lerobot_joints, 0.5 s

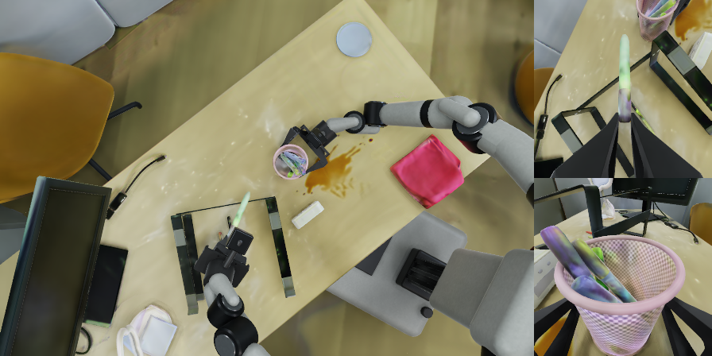R joints -43 27 -83 -45 67 -46 -46, 503 -71 49, 34 92 -18, 94 -35 1, 84. L joints -70 49 -69 -76 28 0 -55, 541 174 203, 19 -54 -82, -98 -4 -20, 13. Camera 502 70 1200, 3 -6 -100, -88 -48 0
{"right_j1.pos": -42.7, "right_j2.pos": 27.5, "right_j3.pos": -82.7, "right_j4.pos": -44.9, "right_j5.pos": 67.0, "right_j6.pos": -46.3, "right_j7.pos": -46.2, "right_grip.pos": 93, "left_j1.pos": -69.7, "left_j2.pos": 49.2, "left_j3.pos": -69.3, "left_j4.pos": -76.1, "left_j5.pos": 28.3, "left_j6.pos": 0.2, "left_j7.pos": -55.0, "left_grip.pos": 15}

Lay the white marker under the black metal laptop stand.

{"right_j1.pos": -42.7, "right_j2.pos": 27.5, "right_j3.pos": -82.7, "right_j4.pos": -44.9, "right_j5.pos": 67.0, "right_j6.pos": -46.3, "right_j7.pos": -46.2, "right_grip.pos": 86, "left_j1.pos": -53.7, "left_j2.pos": 59.8, "left_j3.pos": -73.0, "left_j4.pos": -81.4, "left_j5.pos": 42.1, "left_j6.pos": -5.3, "left_j7.pos": -36.9, "left_grip.pos": 8}
